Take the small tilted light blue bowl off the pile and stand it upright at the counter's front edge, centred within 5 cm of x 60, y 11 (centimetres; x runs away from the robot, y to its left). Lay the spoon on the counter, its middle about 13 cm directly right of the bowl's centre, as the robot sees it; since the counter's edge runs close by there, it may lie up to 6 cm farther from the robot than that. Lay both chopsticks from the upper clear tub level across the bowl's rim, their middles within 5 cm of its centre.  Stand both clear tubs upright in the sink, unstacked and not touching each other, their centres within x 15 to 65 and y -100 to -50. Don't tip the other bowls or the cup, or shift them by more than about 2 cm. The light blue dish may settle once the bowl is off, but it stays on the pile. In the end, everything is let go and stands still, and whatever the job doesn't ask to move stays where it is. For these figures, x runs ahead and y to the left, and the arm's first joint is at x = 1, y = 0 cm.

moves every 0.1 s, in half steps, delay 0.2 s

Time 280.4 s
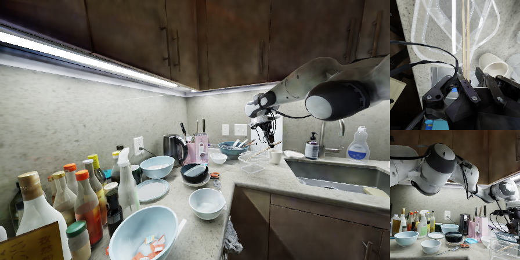C508 R622565452523597494527499596037e602491336

R510514490
R508512494
R503506500
hold
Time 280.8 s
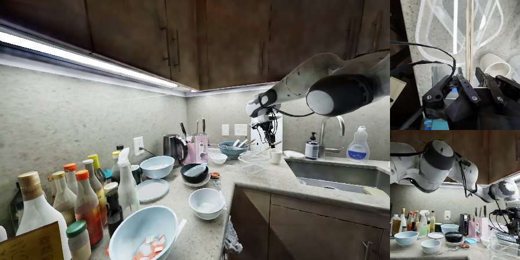C508 R623566450522597493526501597037e602489335

R498496504
R498496504
R501496504
R501498504
R501498504
R501498504
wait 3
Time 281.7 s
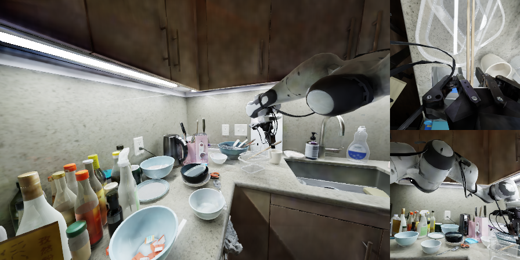C508 R623566450522597493526501597037e602488335

R503504500
R504504499
R504504499
R504504499499502498463
R503504500499502498463
R503504500499500498465
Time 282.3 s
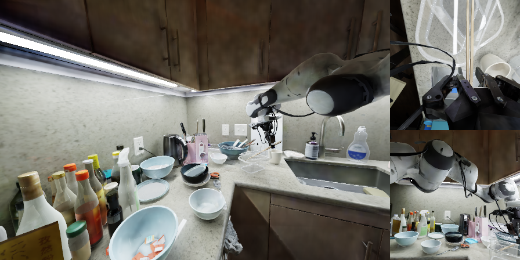C508 R623566450522597494526500597035e602489335

R500502500499500498475
R500500500499500498484
R499500498500502500488
R500478497500502503488
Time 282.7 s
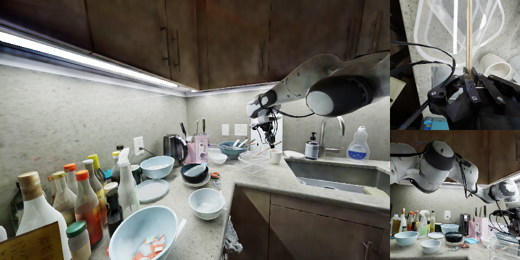C508 R623566451523597493526500597012e602489335

R502454496502500506488
R492430491506500521490
R479412484509500536490
R450416471509494549490
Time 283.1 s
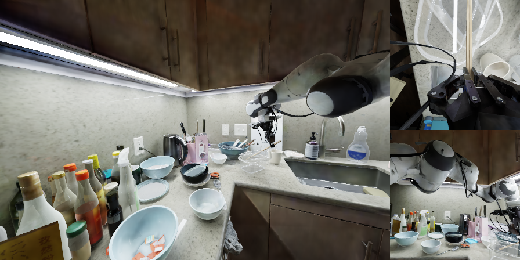C508 R624564451523597494526500597012e603488335

R428430458508486558490
R407458449502474550490
R393484445499466540490
R403502453499466527490
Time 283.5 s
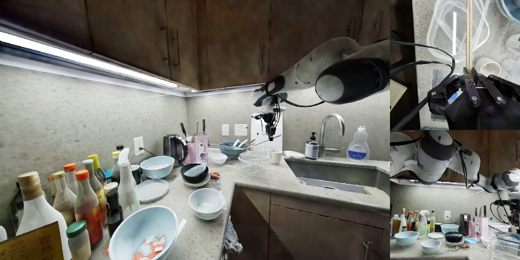C508 R619553451505600499524500597012e606481332

R401512454498462520490
R402516456498460517490
R416512460500464516490
R413510460499462514490
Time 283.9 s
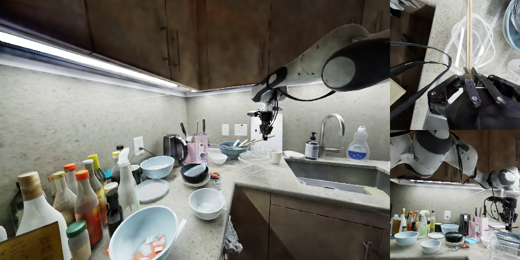C508 R606552446494600496507504600012e606476328

R412510458499460514490
R422508460499464514490
R418508456497462513490
R415508453496460514490
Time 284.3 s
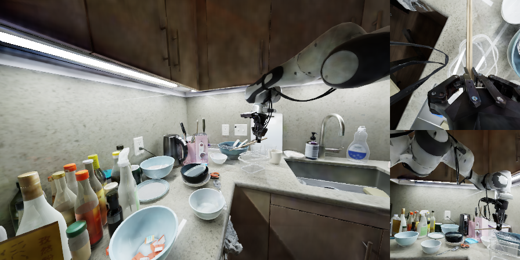C508 R595554443491599493491506599012e604475327

R425506455494464512490
R421508450494462512490
R419510447494460512490
R427510451495462509490
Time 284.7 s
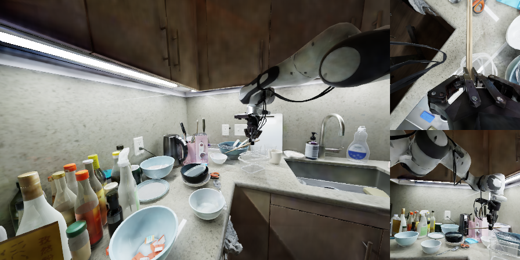C508 R583556440488599490473506596012e601476327

R423512446495462509490
R422514442495460509490
R430516446495462507490
R429518441495460507490
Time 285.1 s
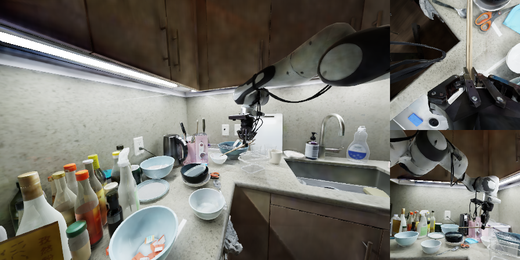C508 R572557435486598486456507590012e599476326

R430520439495460507490
R437520441495462507490
R436522436495460504490
R435524432495460504490
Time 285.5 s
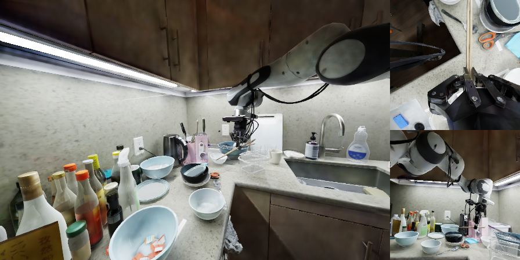C508 R558560428485597481439506579012e596476326

R436524431495460504490
R437526425497460505490
R439526421497460505490
R440526420497460505490
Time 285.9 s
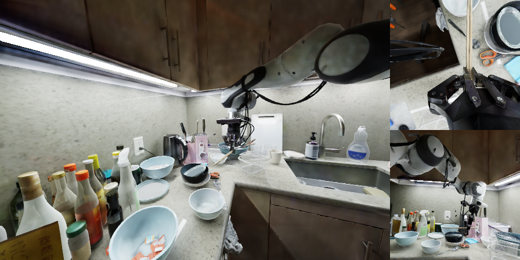C508 R549562422486596477427506568012e593476325

R460518437498470504490
R462518433498472504490
R461518429498470504490
R453522420499466506490
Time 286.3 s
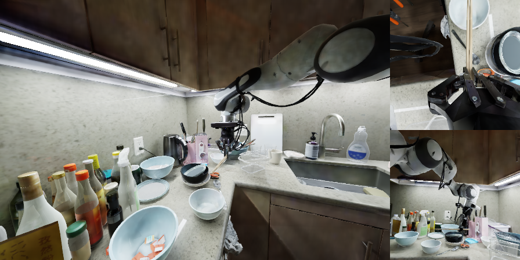C508 R537566413488595471415505553012e589476323

R463518432500472503490
R459520430501472504490
R458522429501470504490
R451526424502468506490
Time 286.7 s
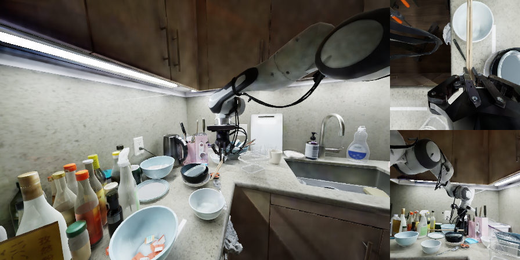C508 R530569404490594467409505541012e587475321

R464524436504474505490
R463530435504476505490
R462536433504474505490
R458544429503474503490
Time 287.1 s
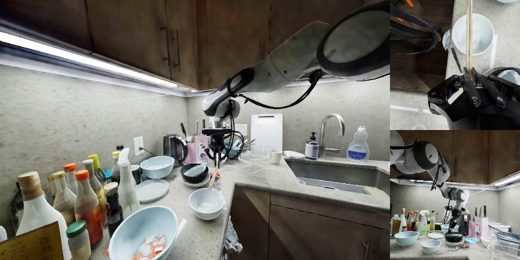C508 R522572396492593465404503529012e584475320

R471536441503478503490
R473546447504484502490
R476552455504486502490
R483554463504490502490
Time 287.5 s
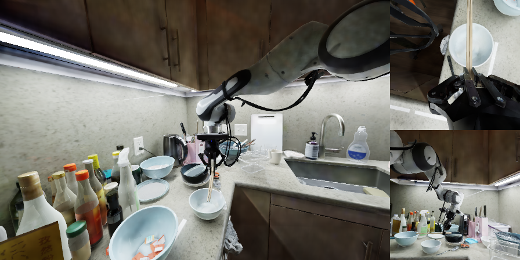C508 R515576388494593463402501519012e582475318

R484556467504492502490
R487554472504494502490
R491548476504496502490
R494544479504496502490
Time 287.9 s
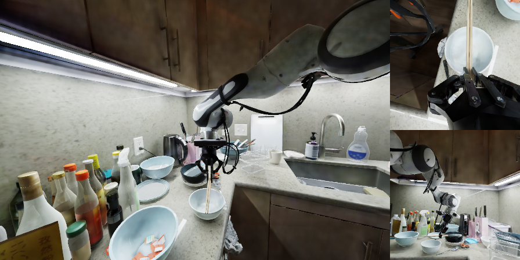C508 R511582383495593463401501516012e580476318

R493538482
R495534484
R496526485
R496526485
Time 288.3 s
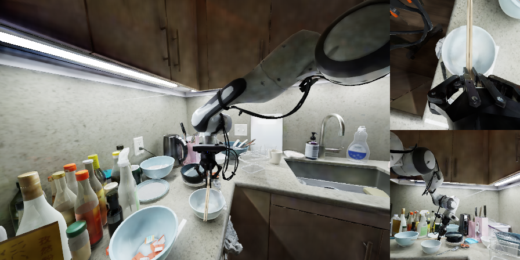C508 R509587382495593463401501515012e579477318

R497526484
R497524484
R497524484
R497524484
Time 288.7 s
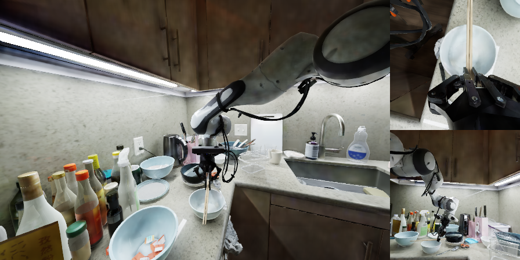C508 R508589381495593463401501515012e578478318

R499522486
R500518487
R501516489
R501514489
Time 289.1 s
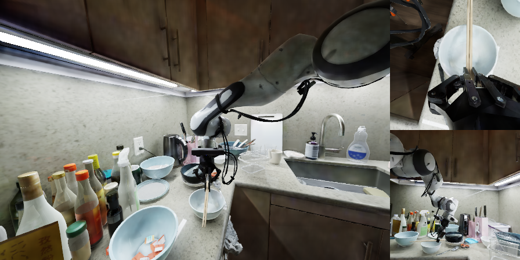C508 R508590380495593463401501515012e578478318

R501514489
R501514489
R501510489
R504504492
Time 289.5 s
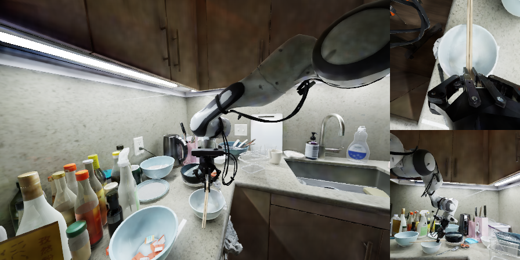C508 R508591380495593463401500515012e578478318

R506498495
R506492498
R505494496
R500494497
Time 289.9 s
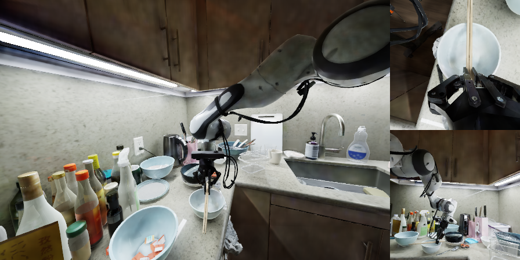C508 R507593379495593464401500514012e577478317

R497496497
R496498498
hold
hold
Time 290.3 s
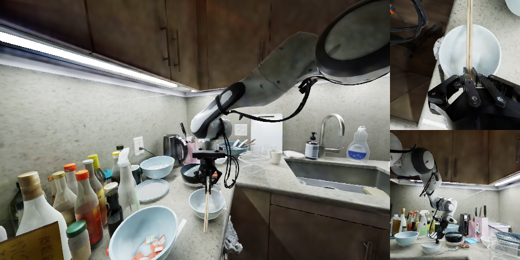C508 R508592379495593464401500514012e578477317

hold
hold
hold
R500500503500500500523
R500500503500500500523
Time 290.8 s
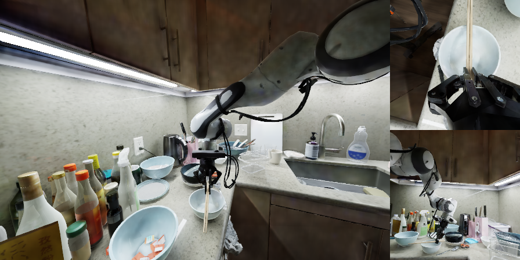C508 R508592379495593464401500514012e578477317

R500500503500500500523
R500500503500500500515
R498472501500500500506
R498444501
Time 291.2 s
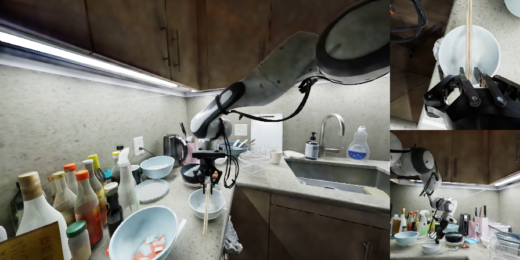C508 R508592379495593464401500514032e578477317

R514416514502514496500
R533398522502526490500
R554410531503540487500
R563430534501548486500
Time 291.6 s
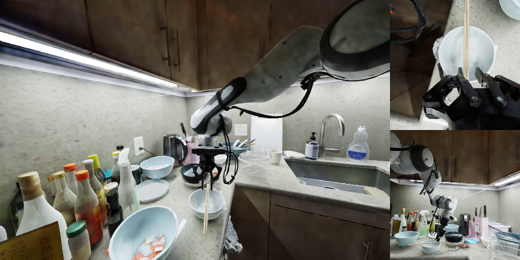C508 R508586381493594466401499516035e579474315

R569454531500554484500
R571470527499556483500
R568474527500556484500
R565474530503556485500
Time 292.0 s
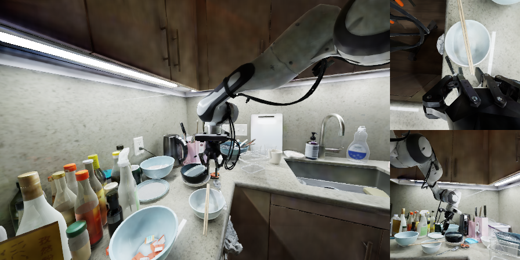C508 R515576388491595471406502534035e582469313

R565472532504556486500
R563472534504558486500
R563472537504558486500
R563472537506558485500
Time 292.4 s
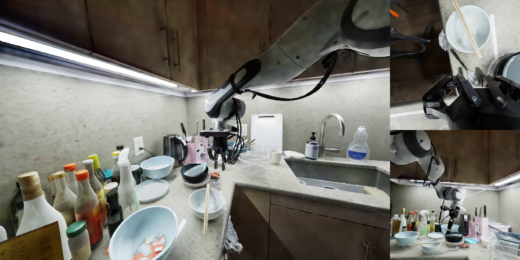C508 R525572394491597475418507557035e585466311

R561474538506556485500
R561474538506556485500
R563474539507556484500
R564476541507556484500
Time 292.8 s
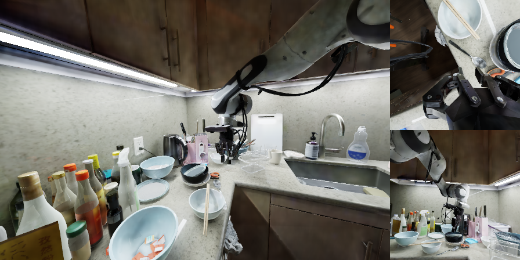C508 R535567402491598481440510580035e588464310

R567476541508556481500
R567476541508554481500
R568476543509554480500
R566476547509554480500
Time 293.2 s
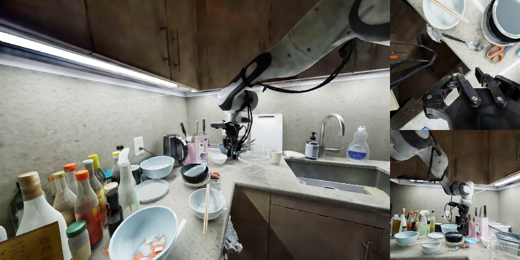C508 R543563408491599486462510592035e590462310

R567478548508554478500
R567478551508554478500
R569482557508554478500
R572484560506554479500
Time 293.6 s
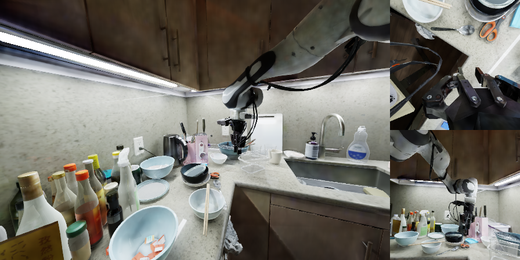C508 R554559415495600492491508599035e591462310

R574492563506554479500
R578498568505554478500
R557504552502540480500
R558510553501538482500
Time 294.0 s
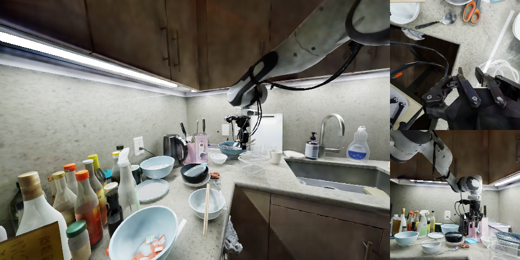C508 R565556423499600497518503598035e592462311

R556512550501536482500
R560512552499534483500
R547510539497526484500
R540510534499522486500
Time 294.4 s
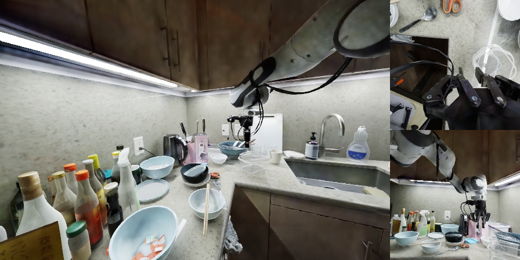C508 R572556429502600499534500594035e592465313

R535508531497520487500
R533508528497520487500
R531508526497518487500
R529508523496516488500
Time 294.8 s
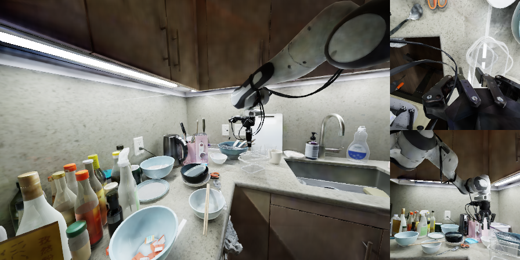C508 R579557434505600500545497589035e592468317

R526508520496514488500
R524508520497514490500
R522508518497514490500
R521508516497512490500
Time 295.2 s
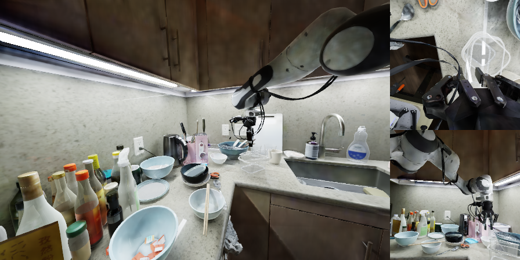C508 R582557437507600500551496586035e592470319

R517508512495510491500
R513508510495508491500
R509506505495506491500
R508506504497506493500
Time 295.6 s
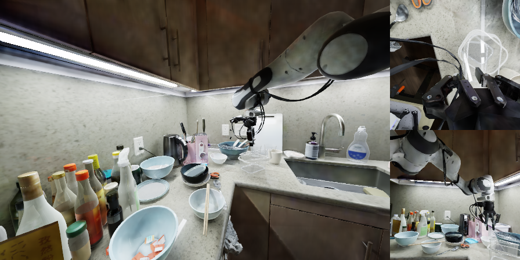C508 R584557439509600501554495584035e592471320

R507506502495504494500
R507506502495504494500
R507506505497504493500
R505504506498502494500
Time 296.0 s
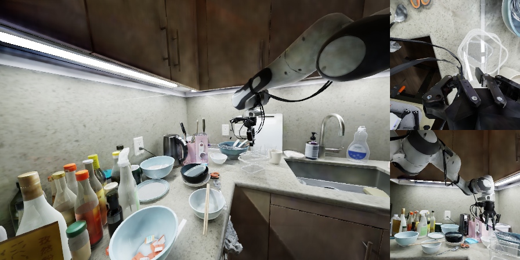C508 R584557439509600500555495583035e592472321

R501504504
hold
hold
R499496498
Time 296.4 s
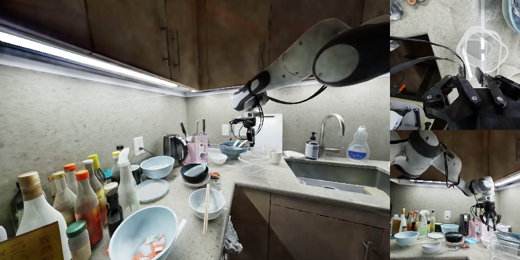C508 R585558439512599498556494583035e591474322

R499496496
R499498496
R499498496
R499498496
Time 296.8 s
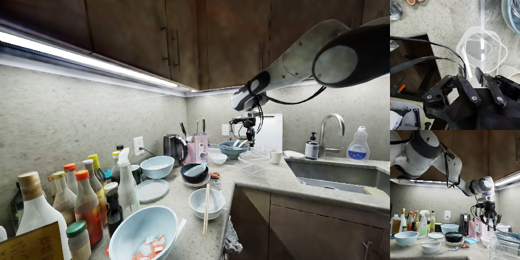C508 R585558440512599498556494583035e592474323

R499498496
R499498496
R499498496
R499498496
R499498496
R499498496
R501500494
R502500496
R502502496
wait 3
